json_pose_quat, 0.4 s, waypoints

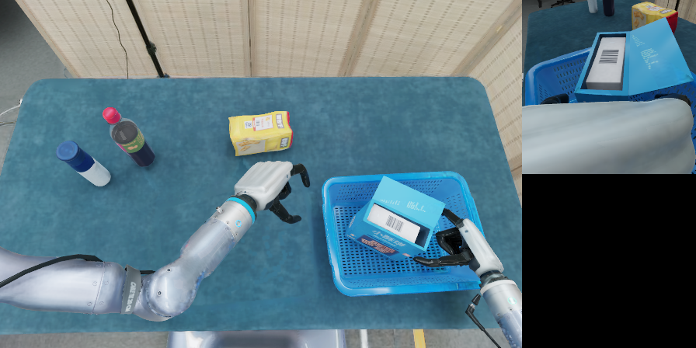R 364 -353 146, 28 89 -37, 94 -33 -8, 97, tips -19 73 136, -25 156 139, -30 78 90, -45 81 82, -56 79 62. L 411 -85 231, -21 -80 -56, 97 -26 1, 63, tips 12 85 127, 28 137 141, 27 77 85, 41 83 72, 57 79 64. Camera 229 -7 838, 36 0 -93, 2 -100 1
{"right": {"position": [0.364, -0.353, 0.146], "rotation": [0.352, -0.689, -0.457, -0.438], "gripper": 0.097, "thumb": [-0.019, 0.073, 0.136], "index": [-0.025, 0.156, 0.139], "middle": [-0.030, 0.078, 0.090], "ring": [-0.045, 0.081, 0.082], "little": [-0.056, 0.079, 0.062]}, "left": {"position": [0.411, -0.085, 0.231], "rotation": [0.288, 0.702, 0.536, -0.370], "gripper": 0.063, "thumb": [0.012, 0.085, 0.127], "index": [0.028, 0.137, 0.141], "middle": [0.027, 0.077, 0.085], "ring": [0.041, 0.083, 0.072], "little": [0.057, 0.079, 0.064]}}

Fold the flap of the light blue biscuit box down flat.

{"right": {"position": [0.367, -0.357, 0.152], "rotation": [0.349, -0.698, -0.481, -0.400], "gripper": 0.104, "index": [-0.025, 0.155, 0.140]}, "left": {"position": [0.412, -0.058, 0.236], "rotation": [0.292, 0.695, 0.546, -0.365], "gripper": 0.070}}
